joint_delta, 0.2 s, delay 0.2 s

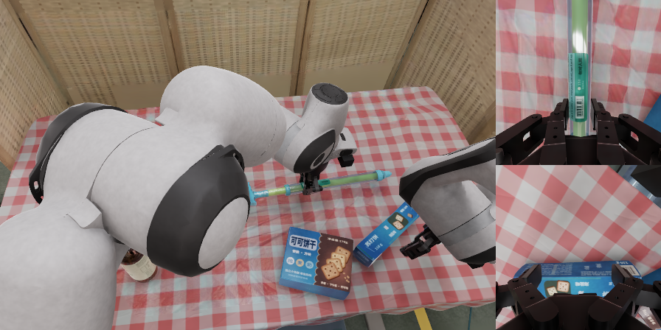R joints -15 -7 -13 -169 36 165 39, 295 -412 84, 17 11 -98, -55 84 0, 85. L joints -34 36 -9 -104 9 141 -7, 483 -191 67, 2 -1 -100, -100 -7 -2, 25. Camera 13 18 837, 58 -7 -81, -11 -99 1

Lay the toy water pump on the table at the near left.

R500500500500500500500501 L523360472507465349523475
